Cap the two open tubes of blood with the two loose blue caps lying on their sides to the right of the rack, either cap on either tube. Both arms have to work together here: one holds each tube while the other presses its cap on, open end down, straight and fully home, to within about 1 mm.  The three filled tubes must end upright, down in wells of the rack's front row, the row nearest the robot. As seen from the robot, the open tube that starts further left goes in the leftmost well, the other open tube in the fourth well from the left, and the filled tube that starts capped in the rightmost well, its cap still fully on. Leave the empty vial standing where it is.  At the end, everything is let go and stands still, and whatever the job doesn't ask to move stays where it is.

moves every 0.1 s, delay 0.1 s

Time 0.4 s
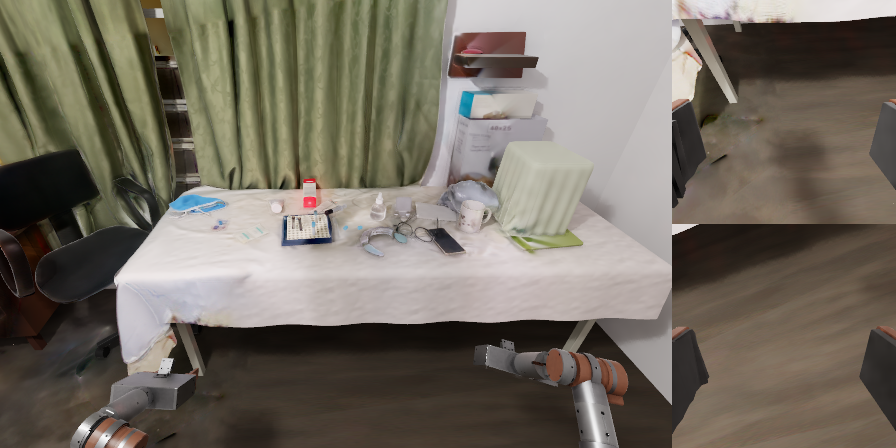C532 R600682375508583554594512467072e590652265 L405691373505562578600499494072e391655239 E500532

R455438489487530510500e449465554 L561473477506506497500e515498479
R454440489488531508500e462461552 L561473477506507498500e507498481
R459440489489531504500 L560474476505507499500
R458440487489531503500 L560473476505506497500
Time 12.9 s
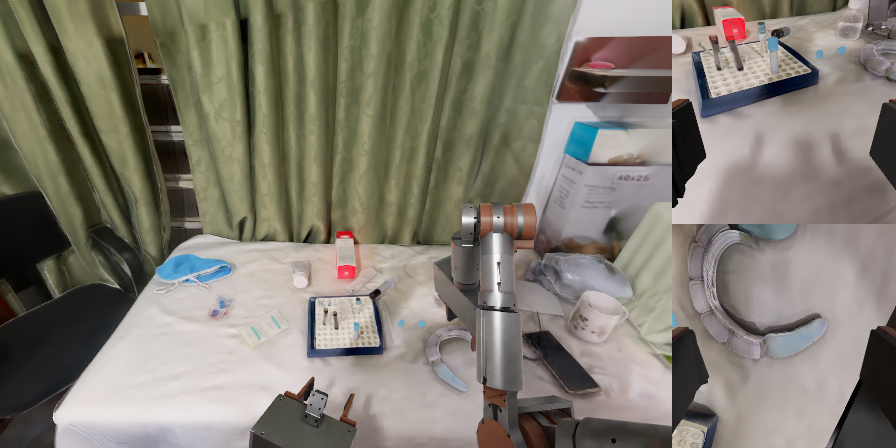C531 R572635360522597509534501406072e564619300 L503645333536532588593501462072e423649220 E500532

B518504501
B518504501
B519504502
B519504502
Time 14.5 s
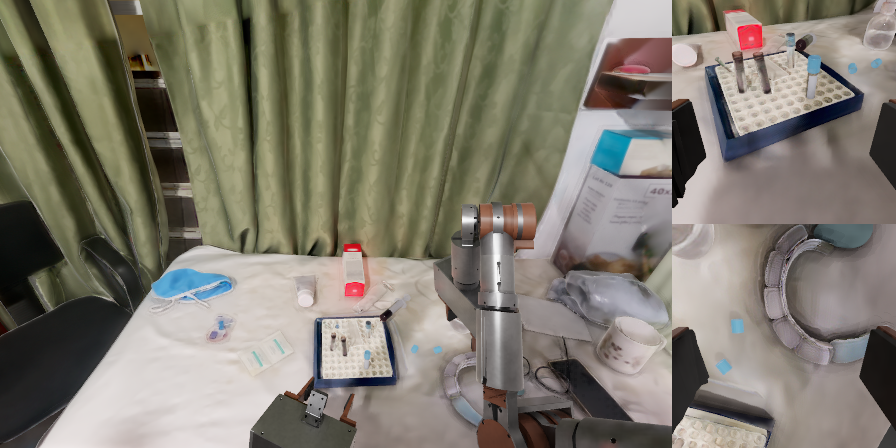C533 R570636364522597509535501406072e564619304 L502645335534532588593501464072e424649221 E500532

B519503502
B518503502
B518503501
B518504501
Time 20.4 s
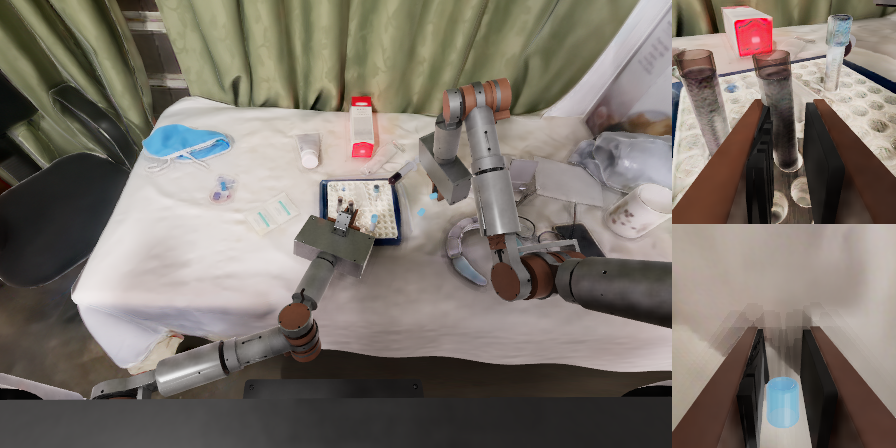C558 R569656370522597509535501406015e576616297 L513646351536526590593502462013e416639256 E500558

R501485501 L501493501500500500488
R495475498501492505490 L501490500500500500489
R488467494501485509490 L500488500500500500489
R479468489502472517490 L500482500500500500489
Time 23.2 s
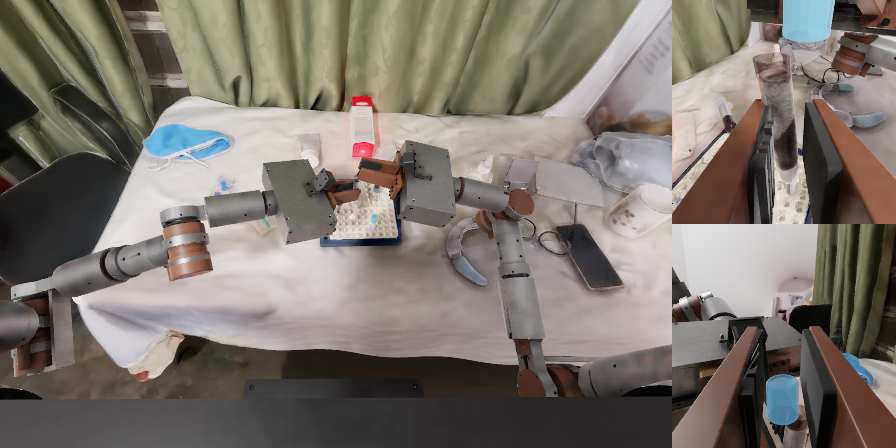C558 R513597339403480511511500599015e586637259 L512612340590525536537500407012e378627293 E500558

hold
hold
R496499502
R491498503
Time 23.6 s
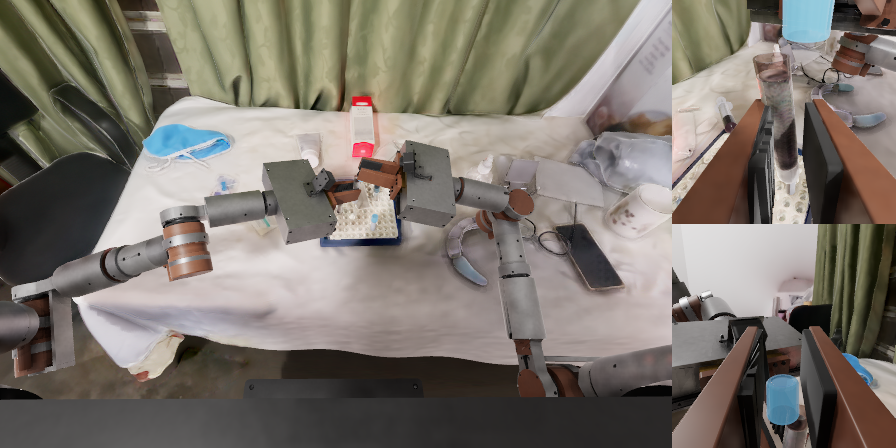C558 R513597339403480511511500599015e586637259 L512612340590525536537500407012e379627293 E500558

R494499502
Re505501500
Re506501500
hold
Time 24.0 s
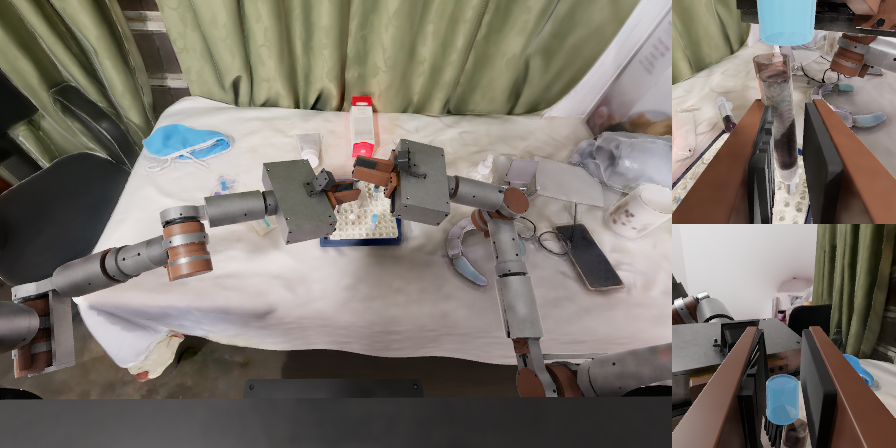C558 R511597340403480511511500599015e585637259 L512612340590525536537500407012e379627293 E500558

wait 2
R501501499
R502502498
R501503499
R500504500
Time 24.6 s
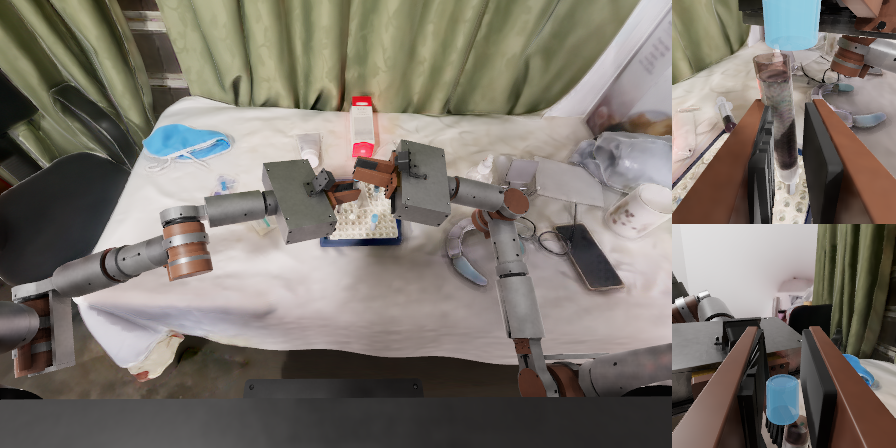C558 R511597340403480511511500599015e586637259 L512612340590525536537500407012e379627293 E500558

R500505500e512503499
R500507500e514503498
R500509499
R500508499
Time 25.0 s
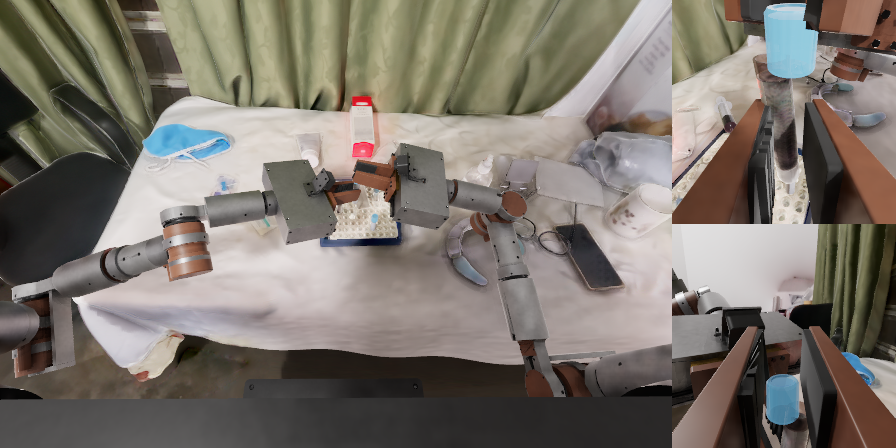C558 R511600340403480511511500599015e589638259 L512612340590525536537500407012e379627293 E500558

R500508499
R500508500
R500507500
R500507500e508502499
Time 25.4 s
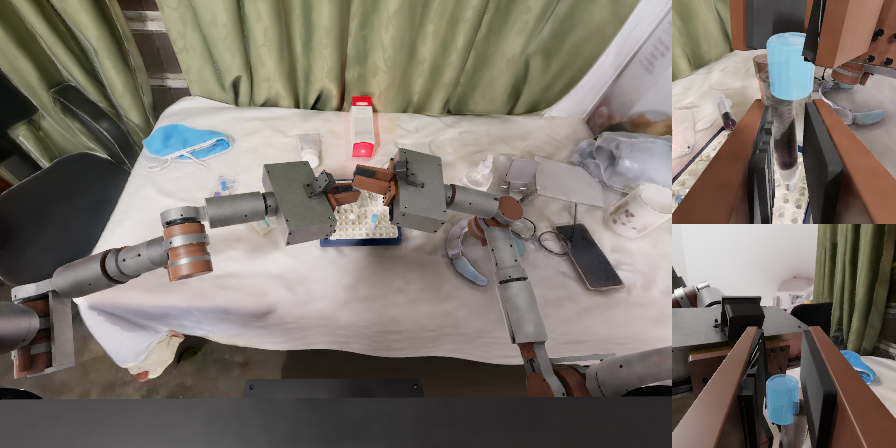C558 R511602340403479511511500599015e590638258 L512613339590526536537500407012e379627293 E500558

R500507500e508502499
R500507499
R500504500
R500500500
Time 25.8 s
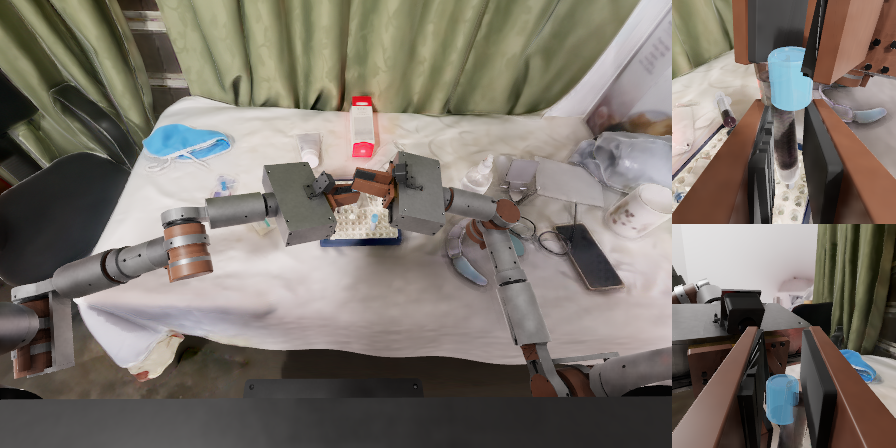C558 R511604340403478511511501599015e591639258 L512614339590527536537500407012e378627293 E500558

hold
hold
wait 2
R500498500500500500514
R500495501500500500511
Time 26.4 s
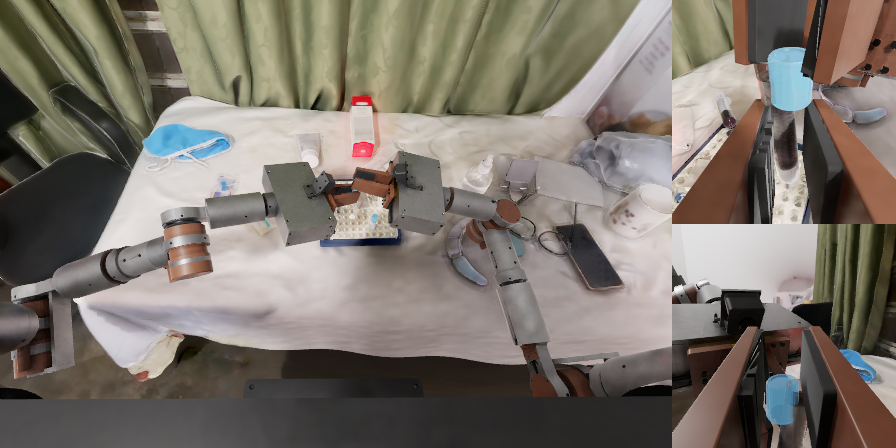C558 R511604340403479511511501599019e592639258 L512614339590526536537500407012e378627293 E500558

R507493501
R514491498
R521502503488503491500 L499519500e501510484
R524514509475505481500 L499538501e499515474
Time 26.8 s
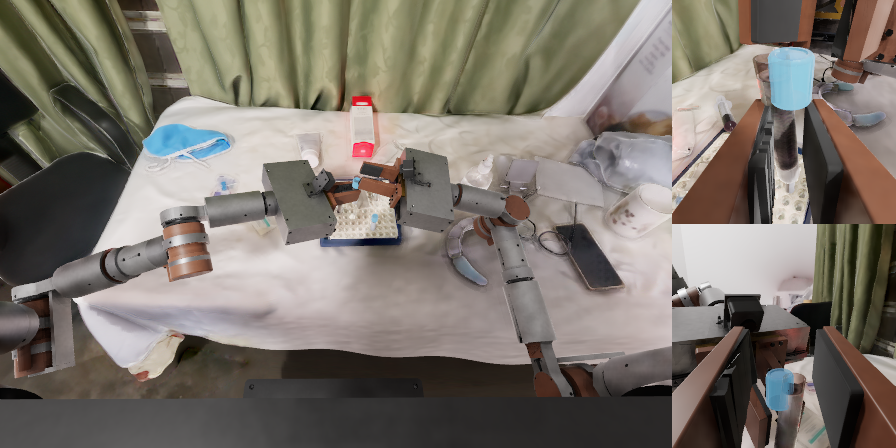C558 R515602340402483512512506599026e595639259 L512613340590525536537501407012e378627292 E500558

R526521511469508475500 L499547500500500501490
R526524514465511473500 L499549499
R527525514464514473500 L500543499
R527524514466517473500 L500536499
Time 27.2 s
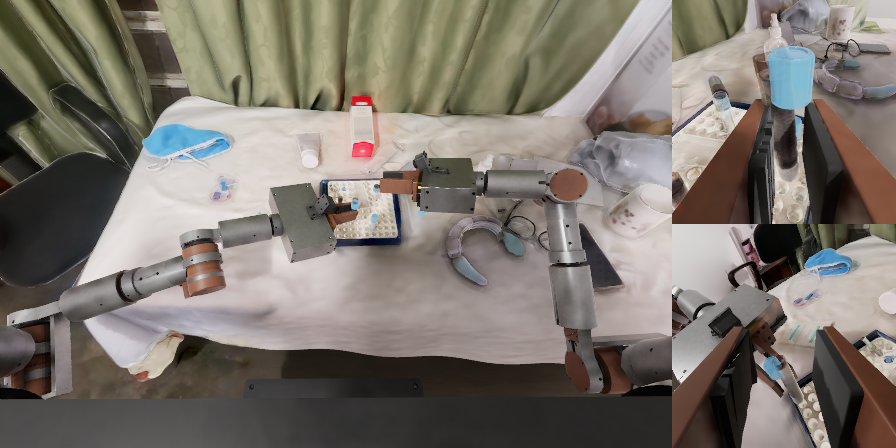C558 R526613344407529523534548581026e609638268 L512632340590525536536501407012e377632283 E500558

R526523514470523474500 L500523499
R524521515473528475500e493479544 L500513500
R524521514475532476500e485478540 L500506500
R525521515478534475500 Le503503493
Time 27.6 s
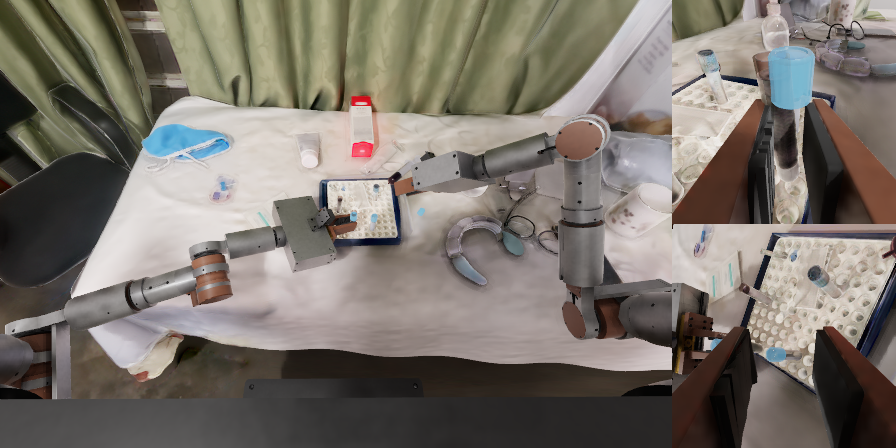C558 R538625349438574527578554530026e609630287 L512640340590525536536501407012e377634279 E500558

R523521514482535476500 Le504504493
R524522514485537476500
R523522512490538475500
R522523512493539474500
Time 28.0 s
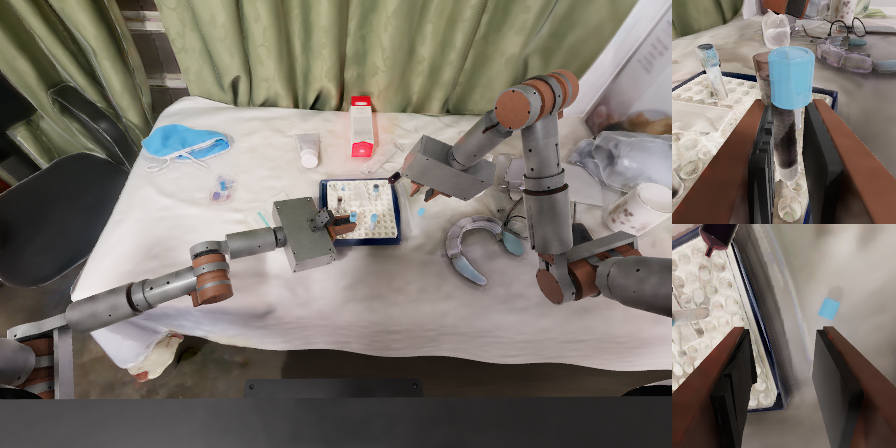C558 R551636355488596524592520466026e598621298 L512641340590525536537502407012e378634278 E500558

R515528511496522485500
R510532509499506495500
R508524504499502498500
R504513501
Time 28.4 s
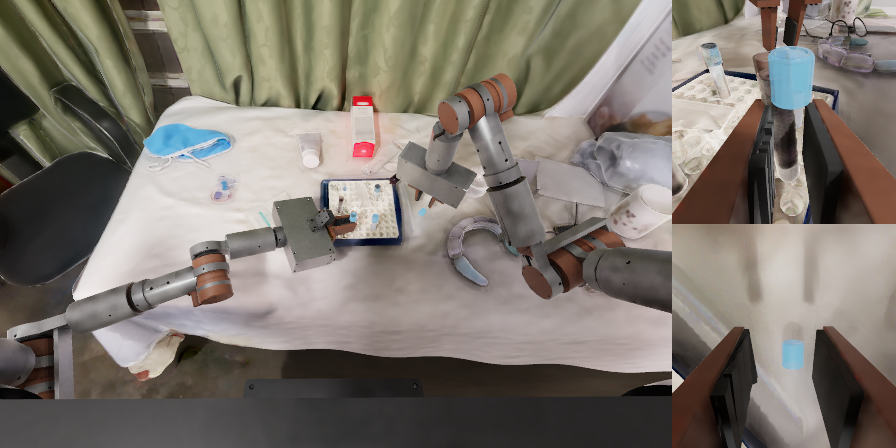C558 R557648359513597519580500441026e592619300 L512641340590525536537502407012e378634278 E500558

R501505501
Le503502496
Le503502496
hold
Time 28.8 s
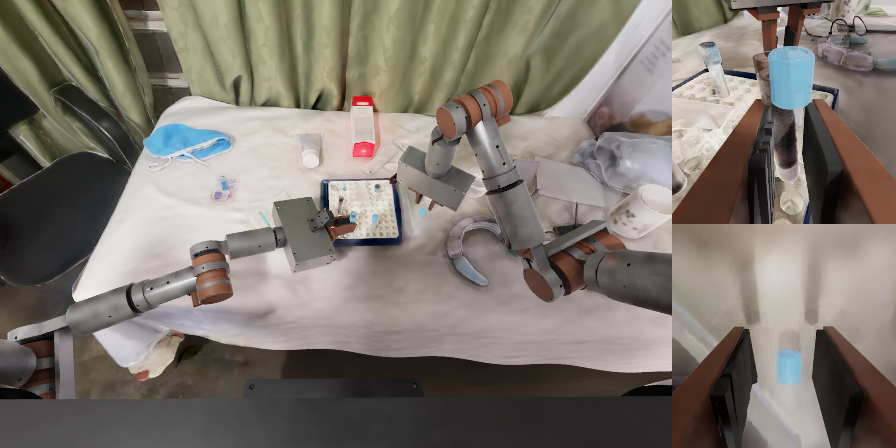C558 R557650360514597519580500440026e592620299 L512641340590526536536502407012e378635277 E500558

hold
hold
hold
R503509501501501500500 L502500497499501499490
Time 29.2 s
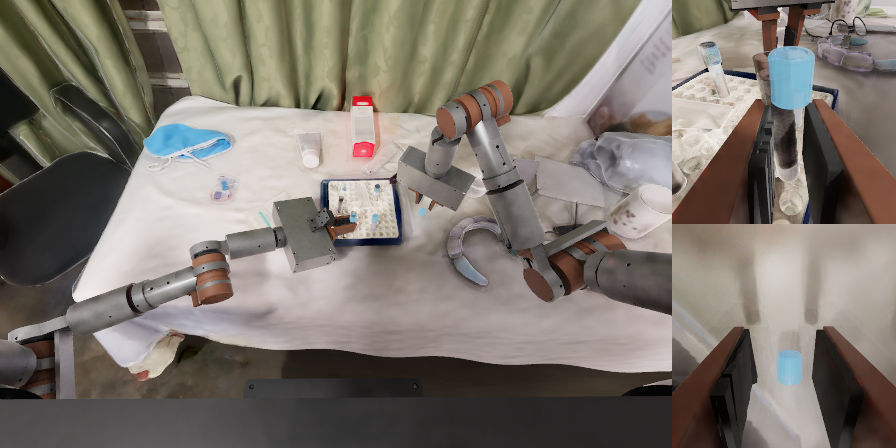C558 R557650360514597519580500440026e593620299 L512641340590526536537502407012e379635277 E500558

R505519502 L504501495
R504516500500501499500 L502501498
R503510500
R501505500
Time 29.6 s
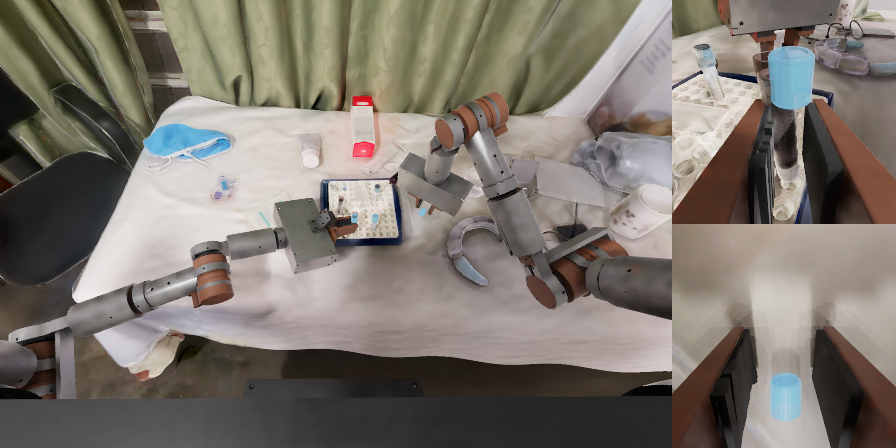C558 R559656360514597519580500440026e594622297 L513641339590525535536500407012e379635277 E500558

hold
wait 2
L500502500
L501504500500499501490
L501505500
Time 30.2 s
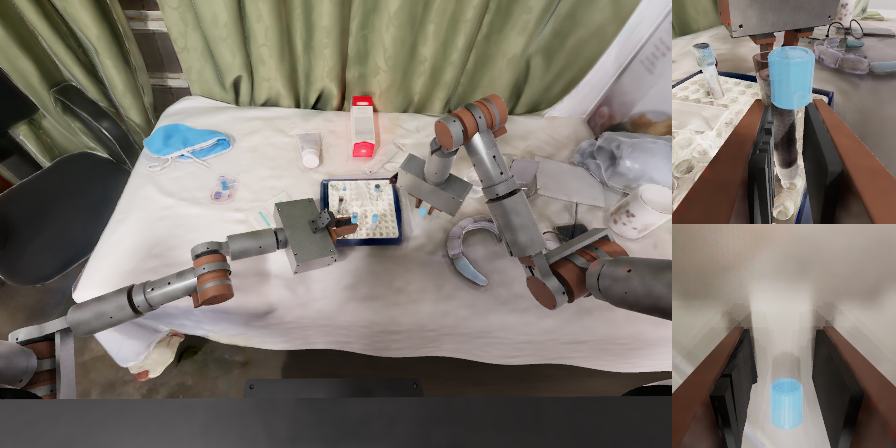C558 R559656361514597519580500440026e594622296 L513641339590525535536500407012e379635276 E500558

L500504500
L500505500
L500506500
L500507500
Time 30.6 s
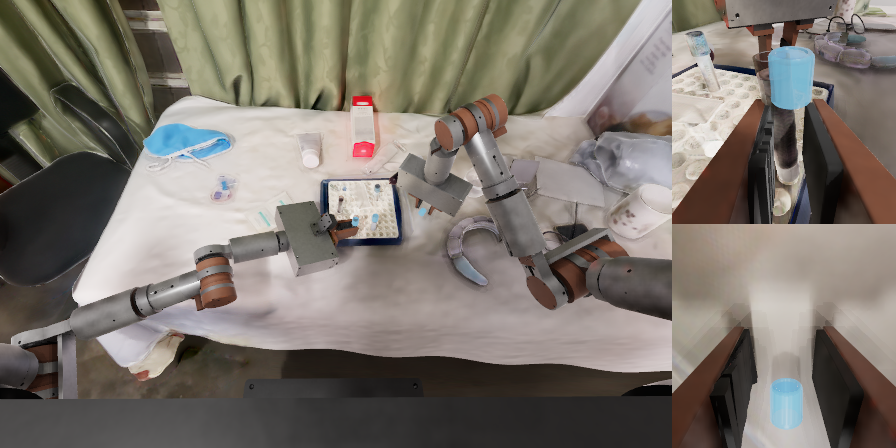C558 R559656361514597519580500440026e594622296 L513643338590525535536501407012e380636275 E500558

L500507500
L500504500
hold
hold
